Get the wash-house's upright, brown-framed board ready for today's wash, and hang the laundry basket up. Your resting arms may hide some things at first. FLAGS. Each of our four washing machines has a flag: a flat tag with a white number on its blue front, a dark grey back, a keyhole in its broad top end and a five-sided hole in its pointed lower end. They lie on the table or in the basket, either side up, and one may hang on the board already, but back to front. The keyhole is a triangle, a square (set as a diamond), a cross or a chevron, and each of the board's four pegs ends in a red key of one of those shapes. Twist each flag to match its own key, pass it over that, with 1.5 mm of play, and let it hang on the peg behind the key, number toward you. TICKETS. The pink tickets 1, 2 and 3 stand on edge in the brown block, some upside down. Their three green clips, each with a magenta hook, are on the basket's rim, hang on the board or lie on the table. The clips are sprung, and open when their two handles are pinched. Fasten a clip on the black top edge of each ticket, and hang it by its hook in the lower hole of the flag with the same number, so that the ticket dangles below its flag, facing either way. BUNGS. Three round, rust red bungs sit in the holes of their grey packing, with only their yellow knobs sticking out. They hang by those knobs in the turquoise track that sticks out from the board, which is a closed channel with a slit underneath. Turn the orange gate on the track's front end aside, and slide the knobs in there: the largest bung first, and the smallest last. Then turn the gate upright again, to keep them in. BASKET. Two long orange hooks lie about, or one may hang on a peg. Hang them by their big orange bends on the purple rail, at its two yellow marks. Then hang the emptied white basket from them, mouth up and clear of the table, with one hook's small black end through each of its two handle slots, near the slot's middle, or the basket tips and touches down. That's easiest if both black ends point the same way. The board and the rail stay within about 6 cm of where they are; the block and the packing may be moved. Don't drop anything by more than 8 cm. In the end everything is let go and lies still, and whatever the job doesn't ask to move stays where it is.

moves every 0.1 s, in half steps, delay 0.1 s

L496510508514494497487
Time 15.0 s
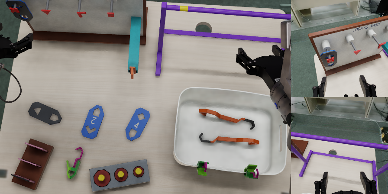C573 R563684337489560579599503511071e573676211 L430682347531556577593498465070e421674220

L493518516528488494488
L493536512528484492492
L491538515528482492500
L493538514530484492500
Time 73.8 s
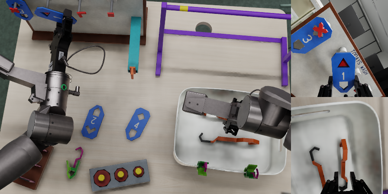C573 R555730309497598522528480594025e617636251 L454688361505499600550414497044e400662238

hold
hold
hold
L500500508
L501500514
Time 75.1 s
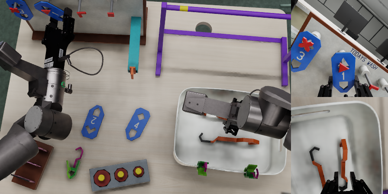C573 R555730309497598522528480594025e617636251 L452690364506499600580440495044e398660244

L484504503502500536490e498498498
L484504503502498534490
L482504503502498534490
L484504503502500534490
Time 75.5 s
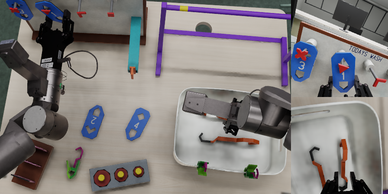C573 R555730309497598522528480594025e617636251 L449692364506500600593463494044e397659244

L484504503504500536490
L486504503504500536490
L486506503502500534490
L488508503502500534490
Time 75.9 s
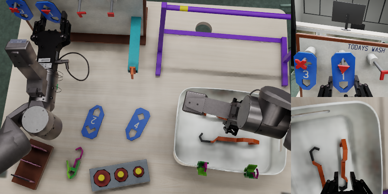C573 R555730309497598522528480594025e617636251 L447693365506499600599488494044e396657246

L492510504501500522490
L496510508498500506490
L500506506
L504506506e510510497
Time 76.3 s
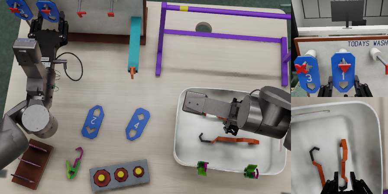C573 R555730309497598522528480594025e617636251 L445694366506499600600500494044e396657247

L503508510e514512497
L500508506
L498504502500498500514
L500502500500500500511
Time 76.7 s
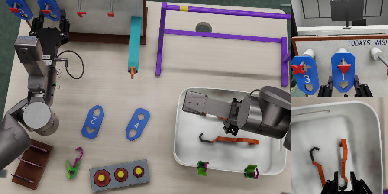C573 R555730309497598522528480594025e617636251 L446695368506499600600500494045e398658246

L500502498500500500508
hold
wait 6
R498516504 L499500484
R496528506500498502500 L498500472
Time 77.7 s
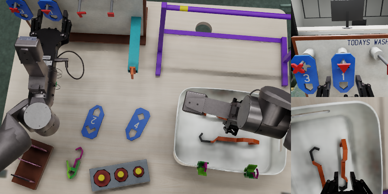C573 R555731309497598522528480594025e617636251 L445695367506499600600500494054e398658246

R496526502 L500502474
R500522500 L503504476
R498520502 L501502478
R500518500 L501504480
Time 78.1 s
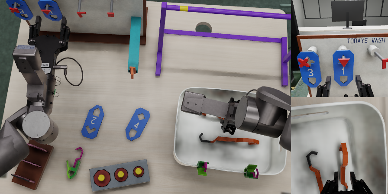C573 R554735310496598522528480594025e616638251 L445695362506499600600500494054e396658244

R500516500 L501502484
R500516502 L503502484
R500512500 L501502490
R500510500 L502502496
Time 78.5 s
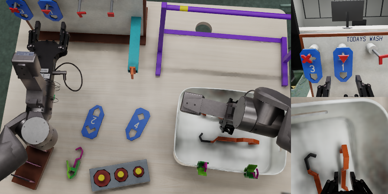C573 R554738311496598522528480594025e614639252 L445695359506499600600500494054e395657242

R500514500
R502512500
R502506498500500500475
R500502498500500500475
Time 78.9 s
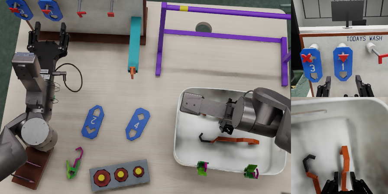C573 R554739311497598522528480594020e614640252 L445695359506499600600500494054e395657242

R500502498500500500486
R500502498500500500491
R500502498500500500491
R500502498500500500491
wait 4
R500482498
R500462498
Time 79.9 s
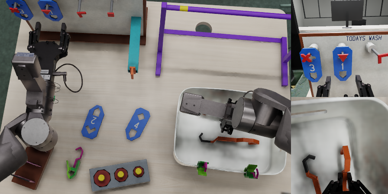C573 R554739311497597522527480594011e614640251 L445695359506499600600500494054e395657242

R500442502508510508490 L509514479490496493500
R498432502519520517490 L516528459481492483500
R504436498521524521490 L529530448475498487500
R510444495519524521490 L533530448474502496500
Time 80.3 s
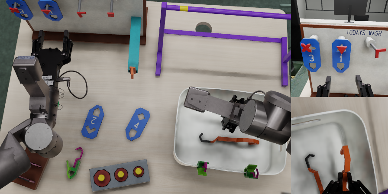C573 R553727311491595531538474589011e619637245 L447699354503509600600493497054e394657240

R516446503519524521490 L535526448474508504500
R520448505519522521490 L537526448474510508500
R527450510521522521490 L537524450475512510500
R531452512521524519490 L541524452473514512500
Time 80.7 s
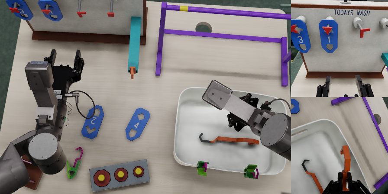C573 R556716313483587547556469577011e625634232 L454705343508528596600495493054e391654238

R535454516519524519490 L539522454473514514500
R535454518521522519490 L541518456475514513500e498500494
R541456522521522517490 L541518456475516513500e502504496
R541460520521522519490 L539518454475514513500
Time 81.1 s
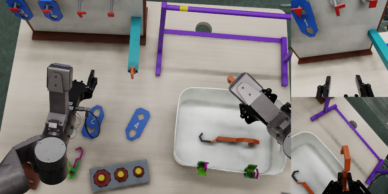C573 R562706318480575563573468561011e629626224 L463711333514548587598503483054e390653238

R543458524523522519490 L539516456475514515500
R543462524521522517490 L546518457475514513500
R544464526523522517490 L546518457475514511500
R544464528523522517490 L544518457475514511500
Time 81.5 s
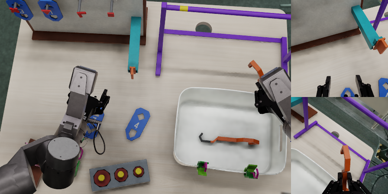C573 R569696323482560578586471542011e631620220 L470717323515566573595510471054e392655239

R546470527523520517490 L542518460477512509500
R544470529525520517490 L544520459477512509500
R544478529525520515490 L544524457474510508500
R538480530525520517490 L544524459472510506500e546536501
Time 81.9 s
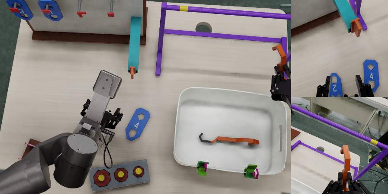C573 R578689330488542590594476524011e631619219 L478722313516580557591510460054e397659242

R534486530525518519490 L540526464472508504500e550538499
R532490530527518516490 L540528466472504502500
R528498530527516516490 L541530474468502502500
R522504527525514517490 L541526486470500502500
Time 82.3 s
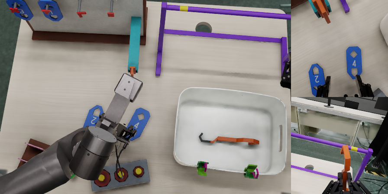C573 R585685336496522598599486507011e629626220 L487728303516592537588503453054e406666244

R515506517517510511490 L528514500484498501500
R509508516515506511490 L521510513486498507500e531496554
R509508518515506511490 L519510517485498511500e534488572
R509510516513506509490e478546499 L518504531489498511500
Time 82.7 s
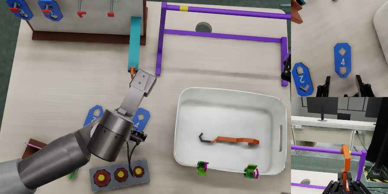C573 R588686340501508600600495499011e625635222 L493732301513597521589498454054e415668250

R507506514513506509490e478540497 L517504521490498507500
R506506508506504506490 L505502520498500506500
R504504508 L501500512e494470542
R503498514 Le488470539
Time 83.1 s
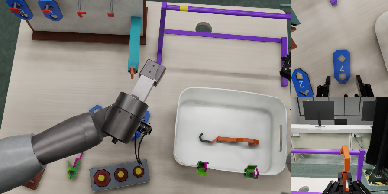C573 R589687342504502600600500496011e622642222 L496733304509598516589499454054e419664262

R501496516 L494498508
R501494516 L496498504
R503496516 Le493478524
R503496512 Le492470533
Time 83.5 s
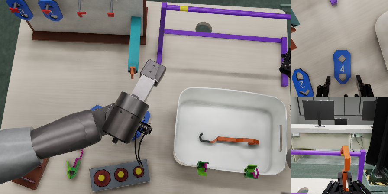C573 R589687345504502600600500496011e622642223 L495733304509598516589499454054e417660267

R502496506 L496498506
R500496504
R500496504
R500496504
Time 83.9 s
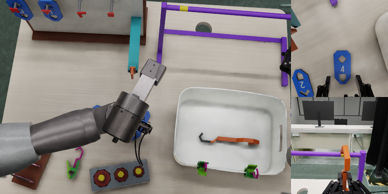C573 R589687345504502600600500496011e621643223 L495733305508598516589500454054e417658270

R502498502
hold
hold
hold
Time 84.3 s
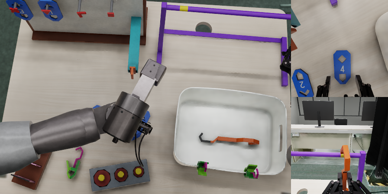C573 R589687346504502600600500496011e621643223 L495733305508598516589500454054e416657270

hold
R501500518
R502502536502500500490
R505500544
R504502538502500500490
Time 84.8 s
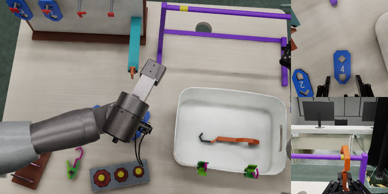C573 R590688350503501600600500497011e620645225 L495733305508598516589500454054e416657270

R504500530
R503508516
R500514506
R498518500
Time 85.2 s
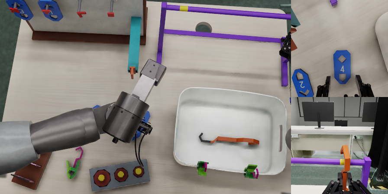C573 R590688355504500600600500496011e618648228 L495733305508598516589500454054e416657270

R498518500
R498516500
R498516500
R498514500
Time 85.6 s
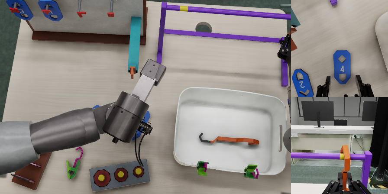C573 R590692355504500600600500496011e616649228 L495733305508598516589500454054e416657270

R498508500500498500515
R498504498500498500515
R500502498500500500513
hold
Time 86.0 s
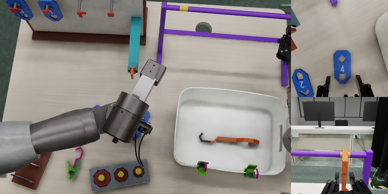C573 R590692355503500600600500497023e616650229 L495733305508598516589500454054e416657270

R500504498
R500504498
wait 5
R499500484 L500518502
R498500472 L502532504
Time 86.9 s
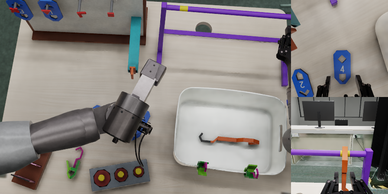C573 R590693355503500600600500497025e616650228 L495733305509598516589500454054e417657270

R498502474 L500532500
R501502478 L502524500e503490512
R501500478 L502520500e501486516
R501500480 L498516506
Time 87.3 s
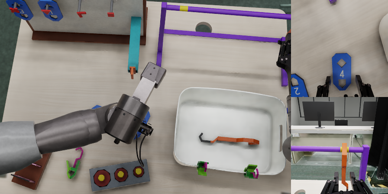C573 R590693350503500600600500497025e617648226 L496739305509598516589499454054e418657271

R499500484 L500514504
R499498486 L500514504
R499498490 L502510502
R502500496 L500510500
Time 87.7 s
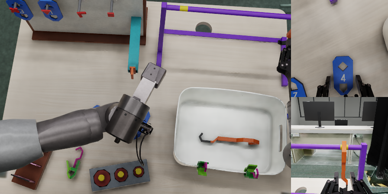C573 R590693347503500600600500497025e618647224 L496741306508598516589500454054e418656272

L502512500e501492510
L502510500e501488512
L500504502500502500478
L500502502500500498478
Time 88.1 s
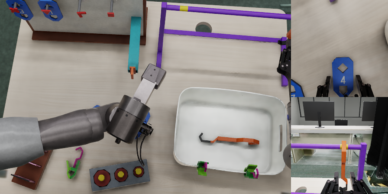C573 R590693346503500600600500497025e618647224 L496743306509598516589499454050e419655274

L498502500500500500486
L496502500500500502489
L496502500500500502489
L500500500500500500489
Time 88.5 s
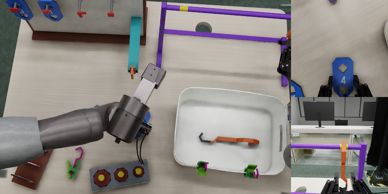C573 R590693346503500600600500497025e619647224 L496743306509598516589499454043e418655274

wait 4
L500480500
L500460500
R489512485492488492509 L493450518513506509490
R476524467483478485509 L484452535525510519490
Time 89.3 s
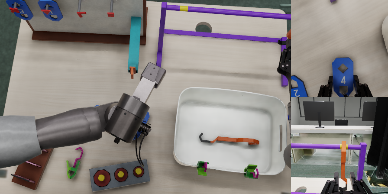C573 R589693346501501600600499499027e619646224 L495739306507598517589502454043e418654274

R475530457479474481506 L478460539531514518490
R471530456479472483500 L474464542531516516490e492466527
R473530453481474483500 L461472544531518510490e469458520
R471530454481474483500 L453472553534520506490
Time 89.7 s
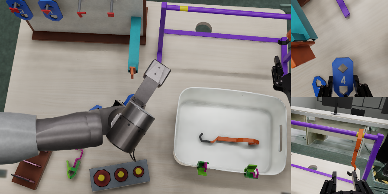C573 R584699338484516597598488518034e624637221 L489731315498593537582523448043e416650277

R469530452479472481500 L447480547532518500490
R471528452481472481500 L453484545530520494490
R471526452481474483500 L451484545529520490490
R471528452481474483500 L451484545529518488490
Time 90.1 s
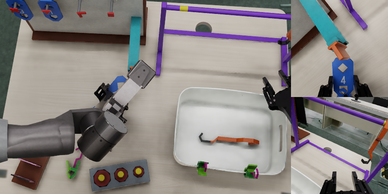C573 R577706328468533589590480540034e628629220 L480727326507581559575535444043e405643275

R469526454481472483500 L456482543529516486490
R471528454481474483500 L462478540529516486490
R471526456483474483500 L470472538531514488490
R469526456481472483500 L474468538533512488490
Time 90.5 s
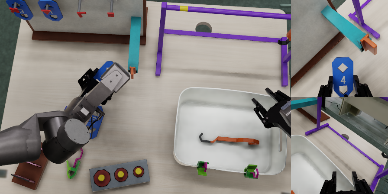C573 R571713317457550575577477560034e630624219 L473722336523564574571540443043e394637269

R472524460481474483500 L486460531533512488490e478500473
R474522461483474483500 L490458529534510492490e487506477
R474524463483472483500 L502450526536506494490
R474522467481474483500 L508442526536504496490
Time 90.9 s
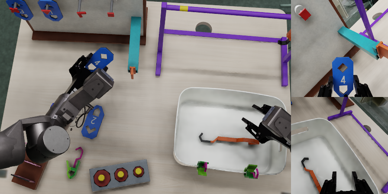C573 R566719307451566557560478577034e630622220 L471713343534540585570550449043e391637265

R472520472481474483500 L519440519536504500490
R470518474483472485500 L523438517538500504490
R475518481485474485500 L527440512536498506490
R477518485483474485500 L527444510535496510490
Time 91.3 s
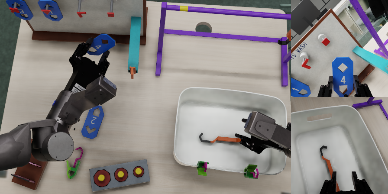C573 R561725300451579536541484590034e630624222 L474699347534516593568564464043e393639266

R484508495491486490500 L518466505520498507490e512524493
R486508501491486490500 L516470503518494507490e513530489
R485516489485478487500 L506464508525488511490
R486508501492484492500 L512472505516492507490
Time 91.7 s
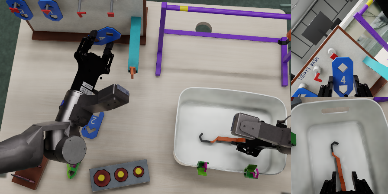C573 R559729296455587520526491596034e628629226 L477691349530501595564574480043e397644266

R488508505491484490500 L500482506517488511490
R490516501483478485500e476542535 L490480509521480517490e525542483
R486506507492486492500e481532525 L499490514513488509490e517538477
R491498513 L497500516502494500490
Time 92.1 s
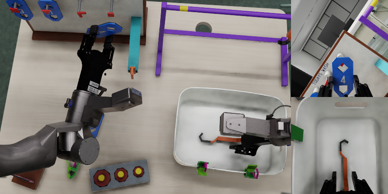C573 R557732295460592506512499599034e625634231 L477687350521490597557582495043e401649266

R498500504 L497496518
L503496516
L503494516e503514484
L503494516e503518480
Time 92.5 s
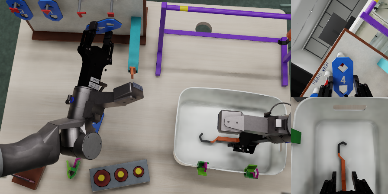C573 R557731295460592506512499599034e624635232 L477687353520490597557582497043e402652265

L497500514
L501498510
L502496504
L502494502
